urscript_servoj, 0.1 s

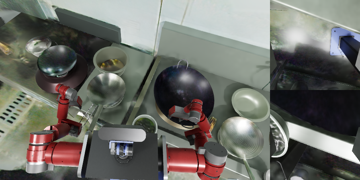R joints 142 -78 58 115 66 -131 -103, 303 -320 169, 1 22 -97, -9 -97 -22, 78. L joints -114 -90 106 -116 -12 140 -22, 369 433 119, -3 -1 -100, -2 -100 2, 78. Camera -84 -39 1231, 49 1 -87, 5 -100 1
servoj([2.4741, -1.3664, 1.0157, 1.9995, 1.1471, -2.2829, -1.8052]) # right
rq_move(1) # right
servoj([-1.9830, -1.5642, 1.8445, -2.0287, -0.2074, 2.4432, -0.3810]) # left
rq_move(1) # left

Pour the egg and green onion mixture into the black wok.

servoj([2.4737, -1.4672, 0.9490, 2.0158, 1.1404, -2.2368, -1.6540]) # right
rq_move(2) # left
